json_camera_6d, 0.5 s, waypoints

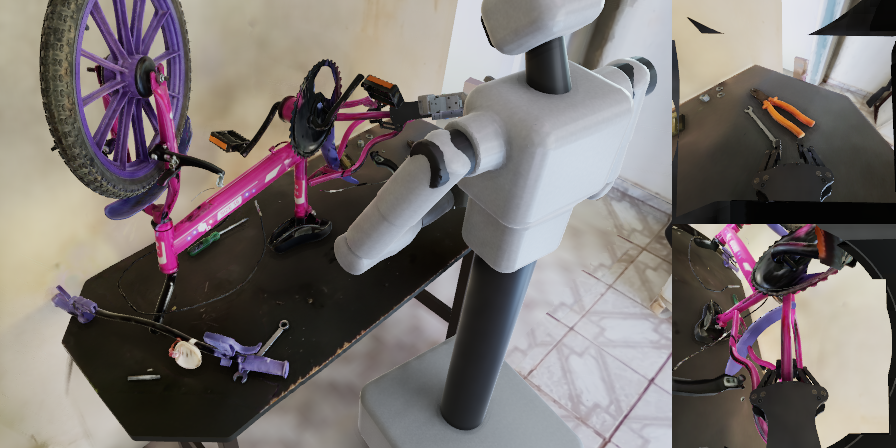R 90 -260 1384, -98 10 16, -13 -98 -16, 18. L 309 -136 1586, 9 -22 97, 100 6 -8, 30. Camera 1012, 0 -74 -67
{"right": {"position": [0.090, -0.260, 1.384], "rotation": [-0.142, 0.175, -0.974, -0.128, -0.979, -0.158], "gripper": 0.018}, "left": {"position": [0.309, -0.136, 1.586], "rotation": [0.039, -0.973, -0.228, 0.995, 0.059, -0.080], "gripper": 0.030}}

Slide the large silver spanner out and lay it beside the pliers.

{"right": {"position": [0.091, -0.258, 1.382], "rotation": [-0.138, 0.175, -0.975, -0.136, -0.978, -0.157], "gripper": 0.000}, "left": {"position": [0.324, -0.129, 1.574], "rotation": [0.056, -0.944, -0.324, 0.986, 0.102, -0.130], "gripper": 0.036}}
